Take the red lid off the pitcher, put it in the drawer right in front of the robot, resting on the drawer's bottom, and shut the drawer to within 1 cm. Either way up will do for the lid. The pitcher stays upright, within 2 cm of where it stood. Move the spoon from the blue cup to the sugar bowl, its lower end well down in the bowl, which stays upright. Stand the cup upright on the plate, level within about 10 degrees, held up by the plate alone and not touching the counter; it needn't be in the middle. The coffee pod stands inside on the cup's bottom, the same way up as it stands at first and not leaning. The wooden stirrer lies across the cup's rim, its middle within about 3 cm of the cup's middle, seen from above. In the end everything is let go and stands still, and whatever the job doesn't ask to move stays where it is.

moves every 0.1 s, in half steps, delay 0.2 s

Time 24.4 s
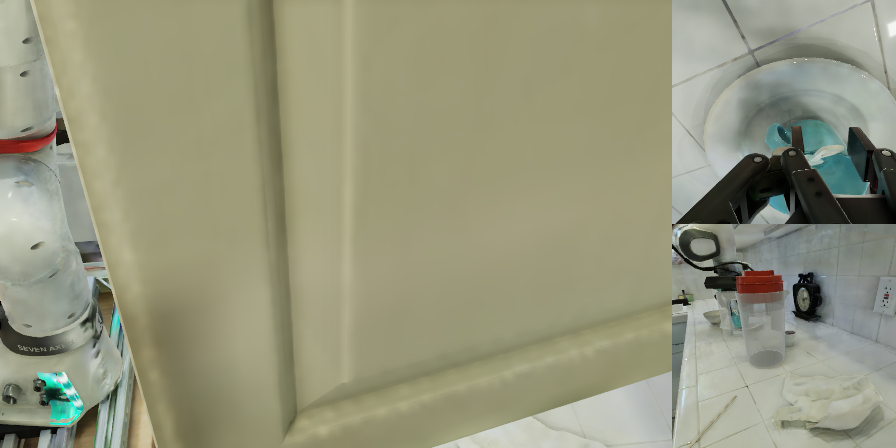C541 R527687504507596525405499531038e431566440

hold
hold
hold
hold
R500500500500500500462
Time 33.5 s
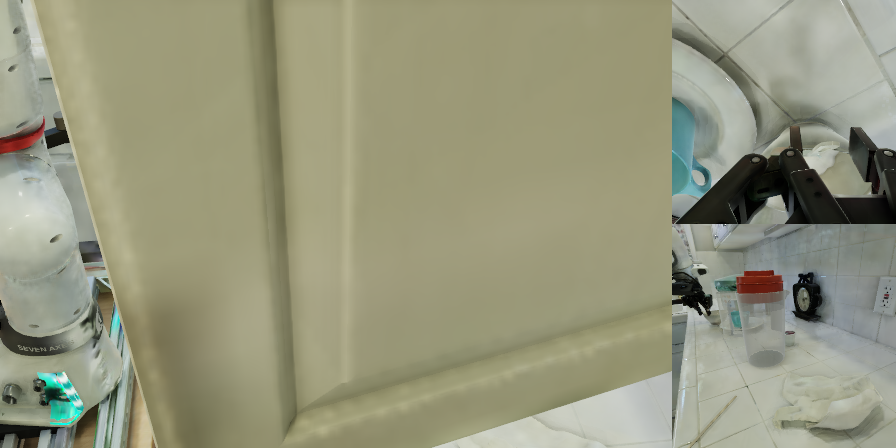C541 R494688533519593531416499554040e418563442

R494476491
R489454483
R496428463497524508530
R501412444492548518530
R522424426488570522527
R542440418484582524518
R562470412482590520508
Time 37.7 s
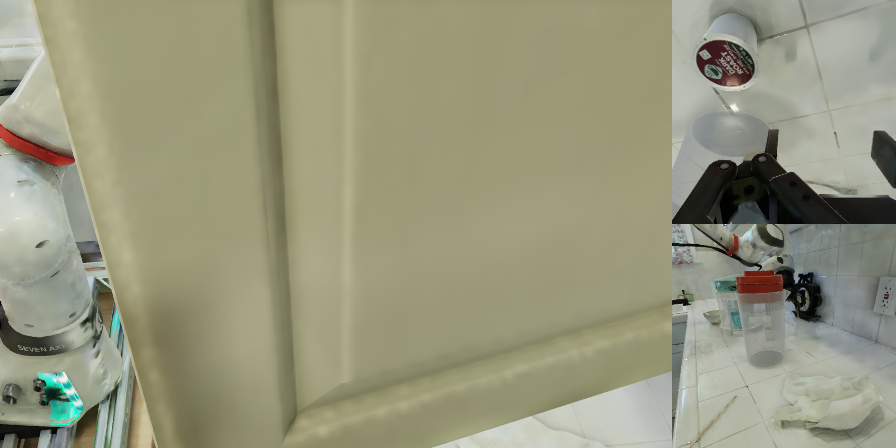C541 R568686453490588454598500478070e464594449

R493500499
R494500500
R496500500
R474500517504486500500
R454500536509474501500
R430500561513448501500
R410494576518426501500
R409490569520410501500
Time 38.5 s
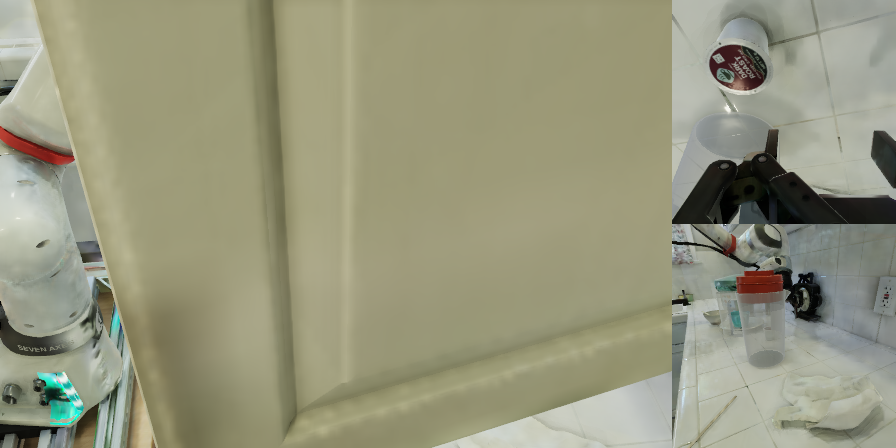C541 R564687459495589456600501492070e459588449

R411488558520402502500
R431510528518418501500
R450534503513434501500
R474554485508458499500
R492562480506474500500
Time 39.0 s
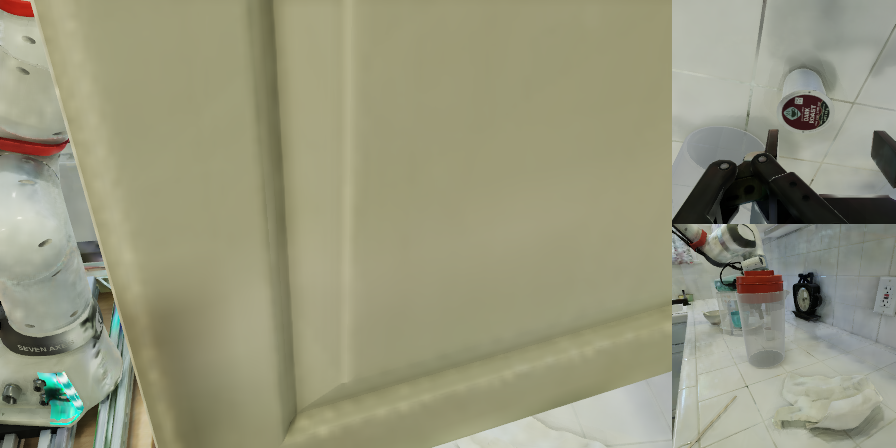C541 R553689468513593466592502539070e448577445

R502554484506486498500
R511542491506490498500
R514526498503492497500
R516516502503494497500
R517510504503494497500
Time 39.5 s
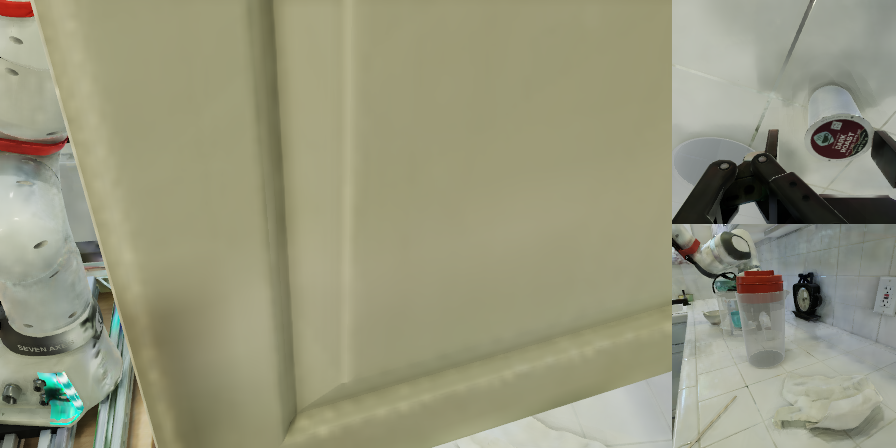C541 R551697465514594468590502544070e447575443

R517506506503494497500
R517506504503494497500
R515506505503494497500
R512506504
R509506501
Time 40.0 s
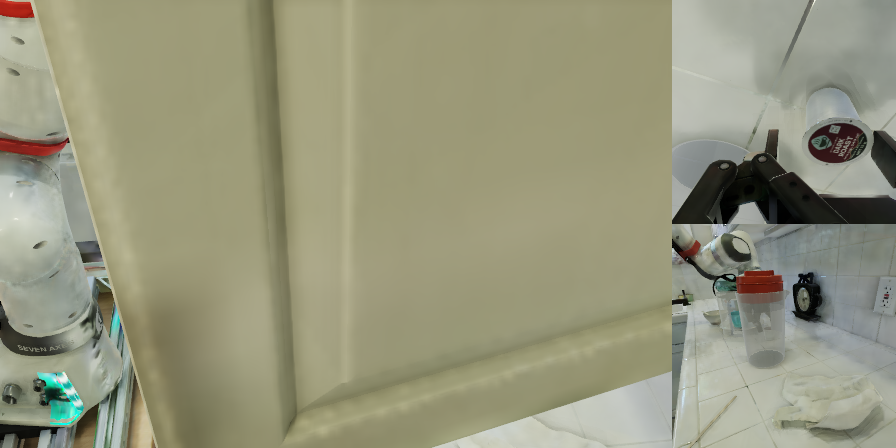C541 R552697465515594469589500546070e447576443

R504504500
hold
hold
hold
hold
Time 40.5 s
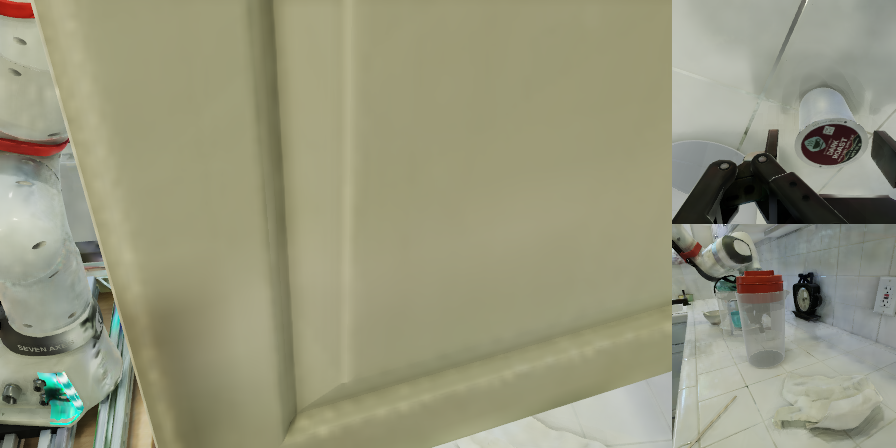C541 R553698465516594470588500547070e448576443

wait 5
R500498500500502500460
R500498500500502500460
R500498500500502500460
R500498500500502500460
R500498500500502500460
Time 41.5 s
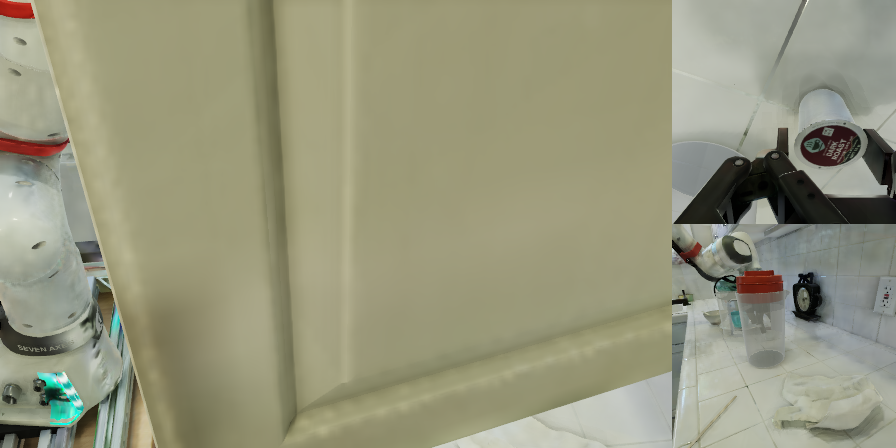C541 R553698465516594470588500547045e448576443

R500498500500502500460
R500498500500502500460
R500498500500502500460
R498498501
R498500501
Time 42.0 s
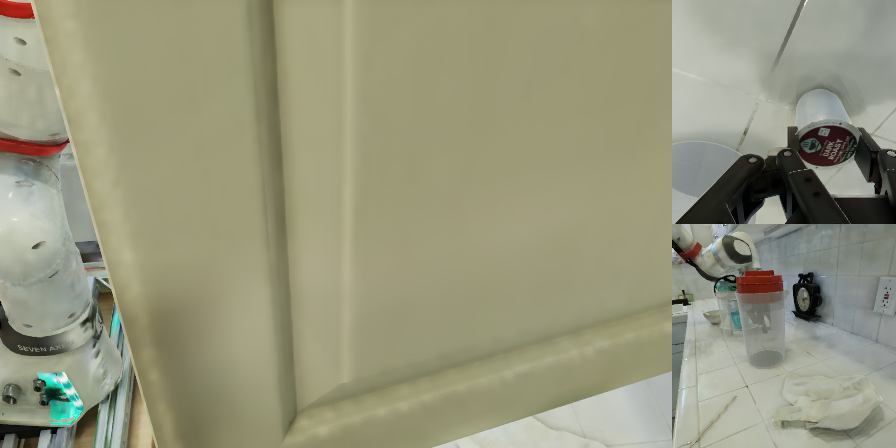C541 R553698465517594470588499547043e448576443

hold
hold
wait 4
R497478503
R496458506
R487430516501490502490
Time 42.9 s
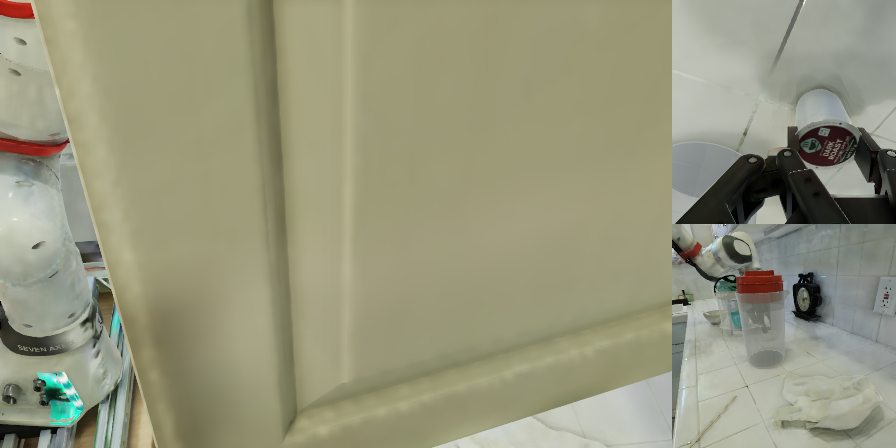C541 R553698465516594470589500546043e447575443

R477408524503480501490
R443396547504458500490
R412392564506438498490
R383404584506422498490
R370416600507412497490
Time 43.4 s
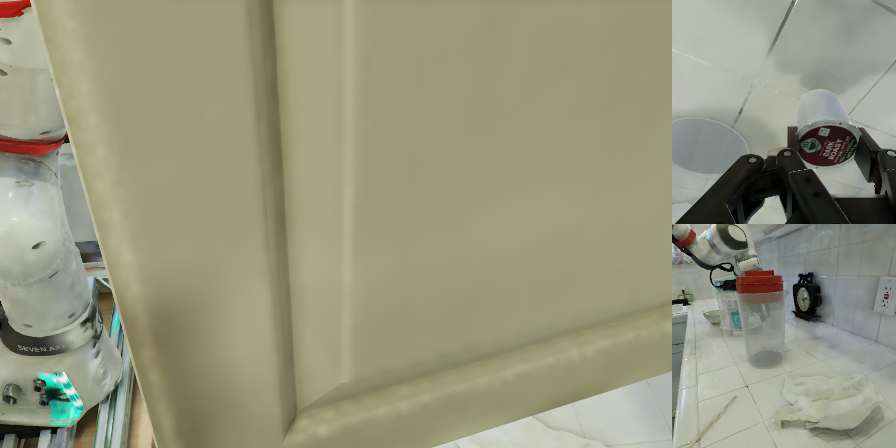C541 R549681474523594474578498562043e438570441

R386434622509408501490
R406446635508406503490
R441470643506406504490
R471488646502404504490
R496512627498412501490
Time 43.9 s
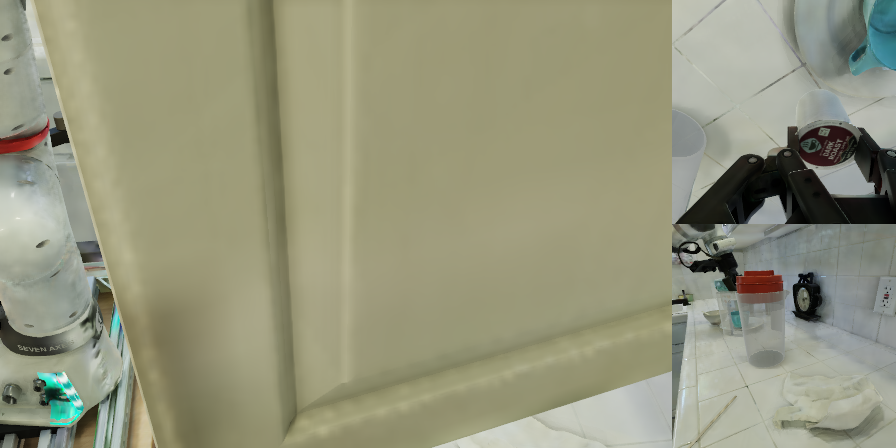C541 R533669497531595491539496592043e425564439

R514524615497420497490
R526530591496438495490
R530532570496452495490
R527522545498468496490
R525512529500480496490
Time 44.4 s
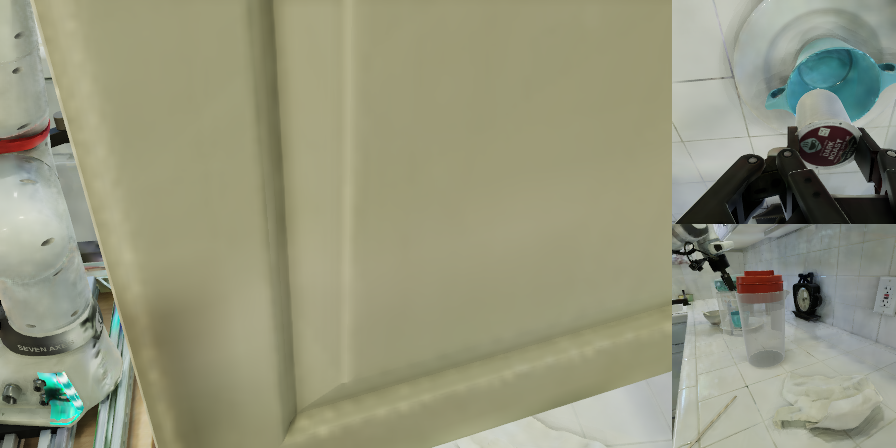C541 R531672517532595502494500600043e426565442

R520504518500486496490
R519500514500490496490
R515500511500490496490
R515502511500492496490
R513504510501494497490
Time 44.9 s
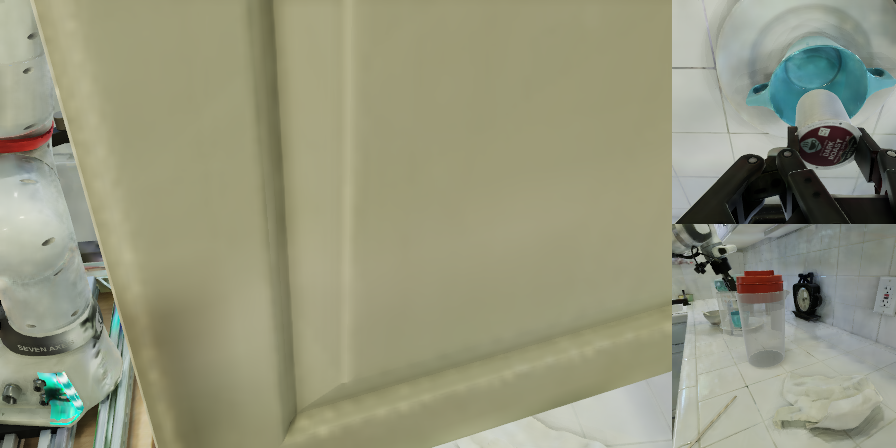C541 R532672519532595503489500599043e429566444

R509506505
R507504501
R504500500
R502498499
hold
